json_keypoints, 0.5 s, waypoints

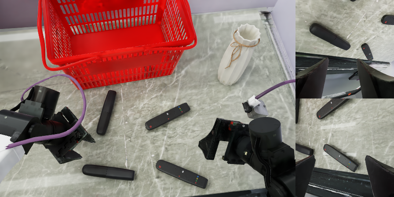R 224 -184 171, 65 33 -69, 3 -91 -41, 92. L 230 176 145, 22 -27 -94, 61 -72 35, 56. Camera 14 0 870, 44 0 -90, -1 -100 0
{"right": {"points": [146.6, -222.8, 253.9, 222.8, -132.4, 194.2, 226.2, -234.9, 148.7]}, "left": {"points": [204.0, 208.4, 257.8, 252.9, 148.6, 158.4, 206.7, 203.2, 132.0]}}

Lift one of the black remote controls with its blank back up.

{"left": {"points": [190.7, 146.9, 187.9, 227.5, 140.0, 67.8, 152.7, 151.7, 68.1]}}
